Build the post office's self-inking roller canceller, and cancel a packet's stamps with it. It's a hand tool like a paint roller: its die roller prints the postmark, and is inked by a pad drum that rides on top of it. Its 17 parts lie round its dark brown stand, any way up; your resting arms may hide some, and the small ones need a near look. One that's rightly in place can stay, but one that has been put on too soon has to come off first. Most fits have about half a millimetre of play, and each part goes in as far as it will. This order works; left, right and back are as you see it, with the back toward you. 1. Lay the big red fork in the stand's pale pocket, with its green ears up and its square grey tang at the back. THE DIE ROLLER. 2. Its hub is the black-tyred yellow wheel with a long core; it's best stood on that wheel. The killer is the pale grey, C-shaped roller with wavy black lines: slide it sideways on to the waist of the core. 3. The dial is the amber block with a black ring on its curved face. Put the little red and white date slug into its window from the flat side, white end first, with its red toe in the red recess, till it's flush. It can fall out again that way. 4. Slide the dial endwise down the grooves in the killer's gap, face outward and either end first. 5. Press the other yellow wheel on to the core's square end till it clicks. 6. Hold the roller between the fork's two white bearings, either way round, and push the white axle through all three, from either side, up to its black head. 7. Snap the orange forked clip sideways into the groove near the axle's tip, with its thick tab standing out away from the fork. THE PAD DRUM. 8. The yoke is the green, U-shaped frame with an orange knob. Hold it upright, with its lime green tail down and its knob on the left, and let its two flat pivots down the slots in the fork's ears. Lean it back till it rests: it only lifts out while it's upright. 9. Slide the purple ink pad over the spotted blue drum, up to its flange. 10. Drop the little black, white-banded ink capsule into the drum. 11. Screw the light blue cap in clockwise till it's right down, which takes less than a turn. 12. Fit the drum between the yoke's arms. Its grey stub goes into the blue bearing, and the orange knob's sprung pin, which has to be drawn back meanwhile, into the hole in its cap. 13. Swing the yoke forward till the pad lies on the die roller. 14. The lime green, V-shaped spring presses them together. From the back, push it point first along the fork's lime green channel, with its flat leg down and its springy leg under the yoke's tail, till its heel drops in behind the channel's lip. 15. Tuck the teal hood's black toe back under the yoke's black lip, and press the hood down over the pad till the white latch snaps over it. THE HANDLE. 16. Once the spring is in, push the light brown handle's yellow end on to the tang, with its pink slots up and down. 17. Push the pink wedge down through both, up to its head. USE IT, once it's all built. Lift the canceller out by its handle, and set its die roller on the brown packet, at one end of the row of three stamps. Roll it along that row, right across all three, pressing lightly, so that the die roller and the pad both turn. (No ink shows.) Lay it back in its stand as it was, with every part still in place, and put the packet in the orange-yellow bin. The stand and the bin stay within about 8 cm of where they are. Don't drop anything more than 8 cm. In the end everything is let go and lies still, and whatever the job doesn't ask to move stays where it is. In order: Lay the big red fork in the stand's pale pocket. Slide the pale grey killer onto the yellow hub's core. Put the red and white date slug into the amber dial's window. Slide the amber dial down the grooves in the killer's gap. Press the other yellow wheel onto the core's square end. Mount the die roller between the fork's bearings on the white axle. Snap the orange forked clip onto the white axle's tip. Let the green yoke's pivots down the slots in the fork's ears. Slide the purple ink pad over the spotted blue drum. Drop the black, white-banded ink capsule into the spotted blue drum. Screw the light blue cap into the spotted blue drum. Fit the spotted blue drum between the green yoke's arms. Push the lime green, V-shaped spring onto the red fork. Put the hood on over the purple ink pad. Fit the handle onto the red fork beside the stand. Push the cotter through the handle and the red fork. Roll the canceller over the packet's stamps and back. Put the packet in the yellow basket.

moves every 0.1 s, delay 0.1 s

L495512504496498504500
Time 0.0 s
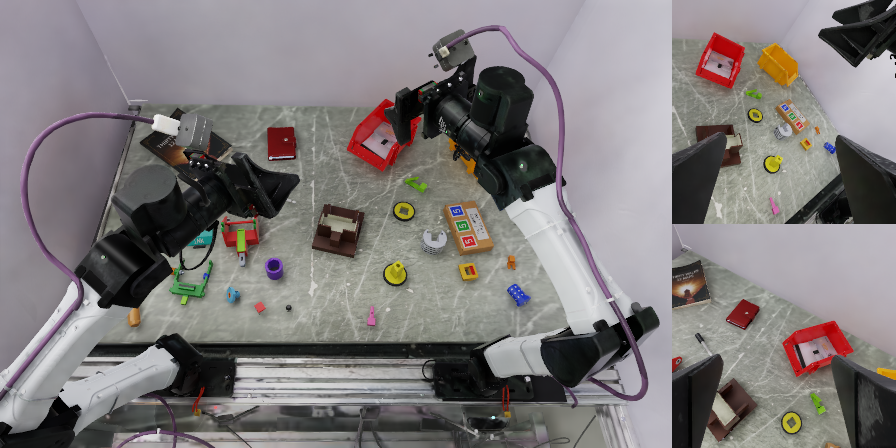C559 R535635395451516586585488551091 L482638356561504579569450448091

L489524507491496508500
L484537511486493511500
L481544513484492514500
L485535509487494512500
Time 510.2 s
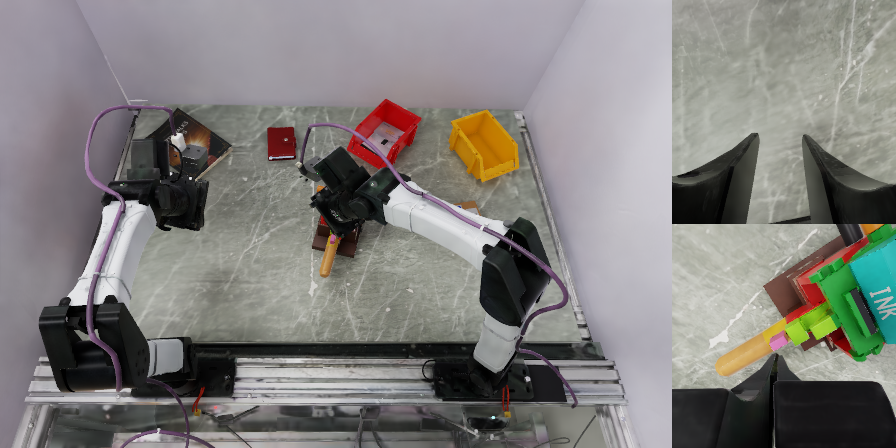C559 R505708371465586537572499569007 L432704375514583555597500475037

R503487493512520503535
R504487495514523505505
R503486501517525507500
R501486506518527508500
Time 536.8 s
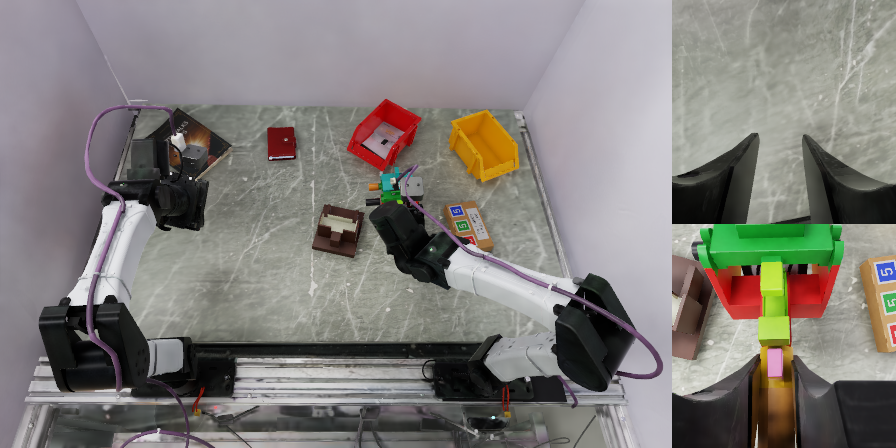C559 R541709373510556582599487497024 L432704375514583555597500475037

R455469512518510512490
R458475509516510511490
R462478508516512510490
R456479508516513509490
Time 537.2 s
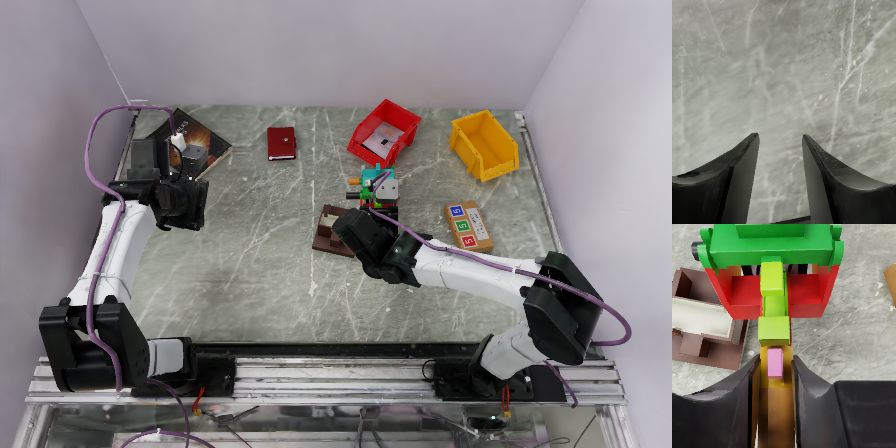C559 R529709373514551585599489490024 L432704375514583555597500475037

R460480506515510509490
R463484503514510509490
R470485504514511508490
R469486505514511507490
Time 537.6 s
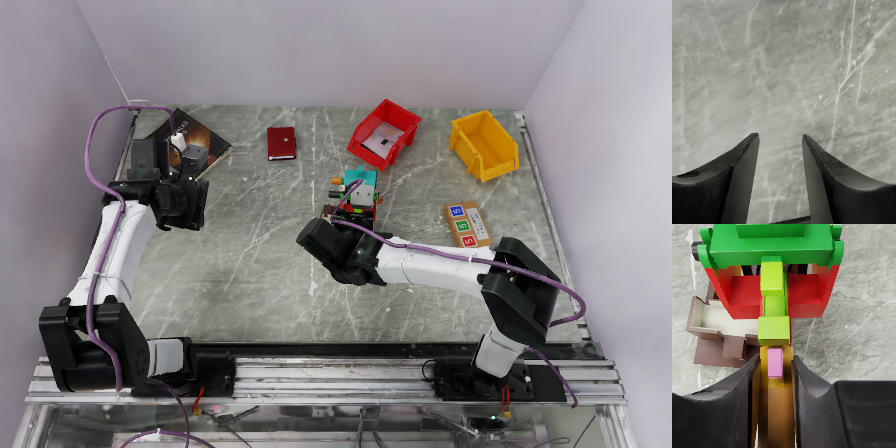C559 R517711373518547587598491484024 L432704375514583555597500475037

R476485504513508506490
R483488503512507505490
R489487505512506505490
R488487507512506505490
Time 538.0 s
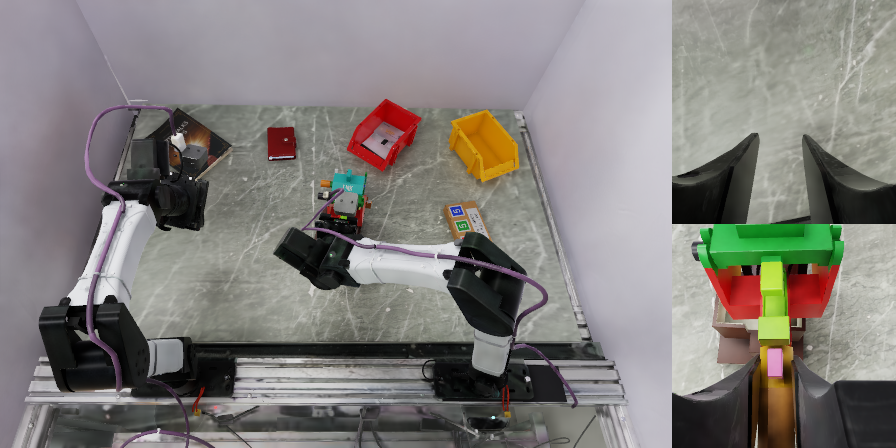C559 R510714372522545587598493479024 L432704375514583555597500475037

R486487506512505505490
R488487505511504504490
R491486505511503504490
R494486506511503504490
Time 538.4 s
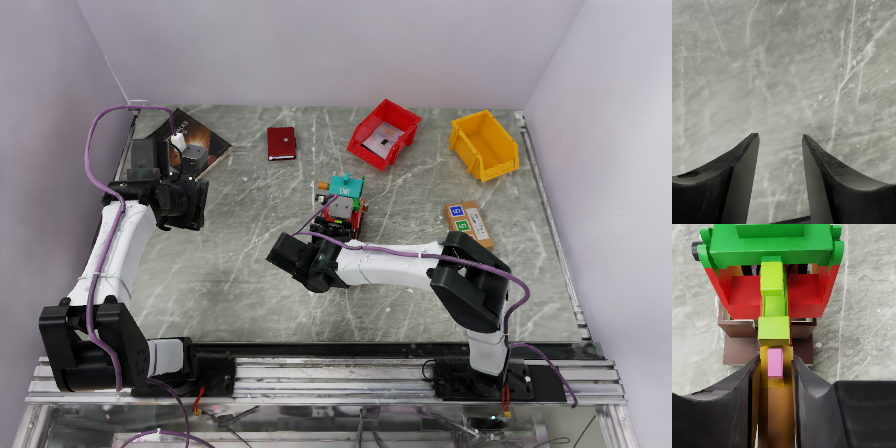C559 R508717372523544587597494477024 L432704375514583555597500475037

R495486507510503504490
R495489507510502503490
R495488506510502503490
R495486506510502503490
